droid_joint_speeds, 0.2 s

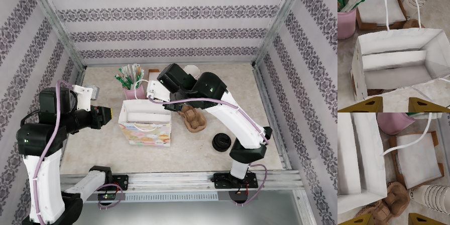R joints 60 104 139 -89 16 -28, 236 4 372, 53 35 -77, 85 -23 48, 25. L joints -8 57 100 -86 23 -6, 168 215 388, 62 -46 -64, -32 -89 34, 19. Camera -161 0 948, 50 1 -87, -1 -100 -1

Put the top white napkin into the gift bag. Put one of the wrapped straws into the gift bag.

[0.00, 0.01, 0.00, 0.00, 0.00, 0.00, 0.72, 0.00, 0.00, 0.00, 0.00, 0.00, 0.00, 0.78]
